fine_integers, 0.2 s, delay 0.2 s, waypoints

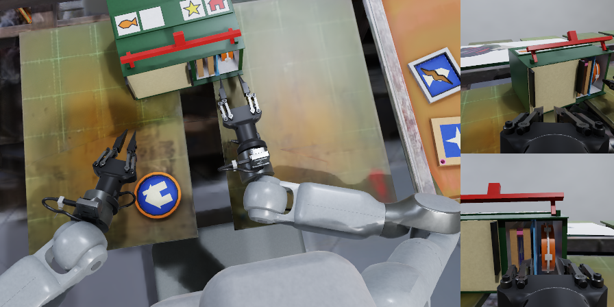R 548 -75 84, 99 9 -10, 9 -100 -1, 44. L 444 170 129, 86 -35 -37, -38 -93 0, 19. Camera 112 5 1153, 24 -4 -97, -18 -98 0
54845,-7497,8423,-22831,-900,-20543,4404,44415,16953,12895,23922,-4690,16213,1936

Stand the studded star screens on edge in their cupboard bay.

54708,-8505,7494,-22958,-896,-20533,4494,44428,16957,12902,23948,-4585,16137,1876
